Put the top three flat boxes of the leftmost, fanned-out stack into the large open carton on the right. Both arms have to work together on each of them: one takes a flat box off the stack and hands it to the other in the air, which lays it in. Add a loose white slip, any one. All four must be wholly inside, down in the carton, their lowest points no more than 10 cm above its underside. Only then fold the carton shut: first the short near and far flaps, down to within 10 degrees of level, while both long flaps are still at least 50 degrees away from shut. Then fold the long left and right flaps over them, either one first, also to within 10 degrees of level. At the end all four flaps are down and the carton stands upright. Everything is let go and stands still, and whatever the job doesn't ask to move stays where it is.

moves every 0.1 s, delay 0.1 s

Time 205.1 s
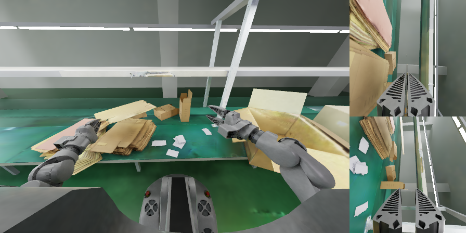C531 R547569380452504588499400504050e578601231 L386588384485501599495400500003e413586215 E500530

R466507483501489501500 L535494509500509501497
R466507483501488501500 L535493510500509501497
R466507482500488501500 L535492510500509501497
R468505483501489501500 L535492510500509501497
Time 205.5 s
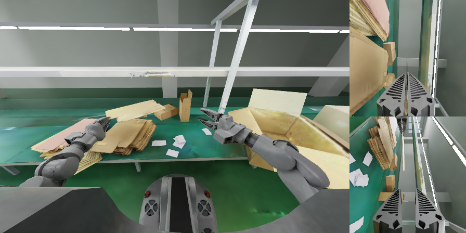C531 R534571373438502579499400502050e581600230 L400585388498501600497400501003e411586217 E500530

R470503484501489501500 L535492509501509500497
R478502489500492501500e510498503 L535492509501509500497
R485502493500495500500 L533493510500508501497
R493502497 L533494510500508501497
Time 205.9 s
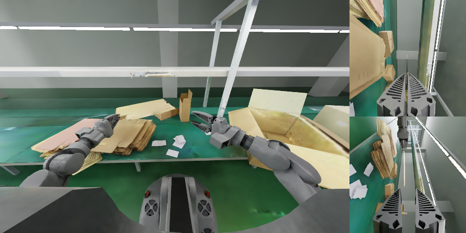C531 R524572368430501572500400501050e583600231 L414583392510500599497400501003e408585221 E500530

R497501498 L533492509500509500497
R498500499 L533493509500509501497
R498501499 L533494510500508501497
R498501499 L533494510500508500497
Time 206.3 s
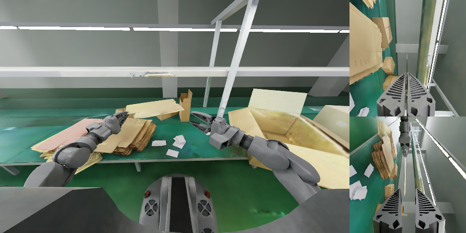C531 R524572368430501571499400501050e584600231 L428580396522500597498400500003e405585227 E500530

R498501499 L532493510501508501497
L532493510501509501497
L532493510500509501497
L532493510500508501497
